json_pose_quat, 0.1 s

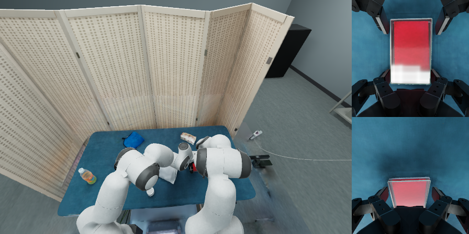R 446 -306 22, -5 34 -94, -100 -6 3, 85. L 442 -220 13, 0 -25 -97, -100 -8 2, 73. Camera -83 -70 1144, 70 -2 -71, -2 -100 1
{"right": {"position": [0.446, -0.306, 0.022], "rotation": [0.110, -0.715, 0.677, 0.137], "gripper": 0.085}, "left": {"position": [0.442, -0.220, 0.013], "rotation": [0.090, 0.730, -0.672, 0.085], "gripper": 0.073}}

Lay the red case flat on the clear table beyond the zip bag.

{"right": {"position": [0.448, -0.306, 0.020], "rotation": [0.111, -0.716, 0.676, 0.135]}, "left": {"position": [0.444, -0.223, -0.014], "rotation": [0.078, 0.730, -0.674, 0.080], "gripper": 0.033}}
